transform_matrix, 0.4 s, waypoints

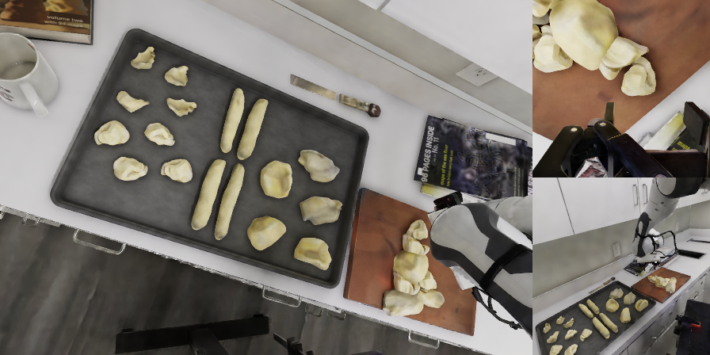R 455 -407 119, 2 -25 -97, 96 29 -6, 68. Camera 449 200 724, 19 -32 -93, -7 -95 32
matrix: -0.295 0.955 0.019 0.455 0.924 0.290 -0.249 -0.407 -0.243 -0.056 -0.968 0.119; gripper: 0.068

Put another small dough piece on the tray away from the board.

matrix: -0.404 0.912 0.074 0.451 0.910 0.409 -0.076 -0.421 -0.099 0.036 -0.994 0.077
